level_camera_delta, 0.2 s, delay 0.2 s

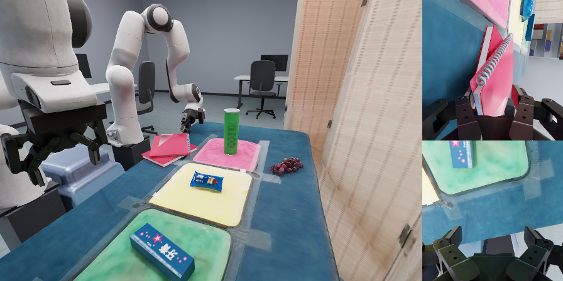R -276 201 321, -17 98 12, -59 0 -81, 85. L -150 371 965, -19 40 -90, -4 -92 -40, 49. Camera 425, 0 40 92, 100 0 0

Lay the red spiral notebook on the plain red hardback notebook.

R500500500 L505505518504499495501
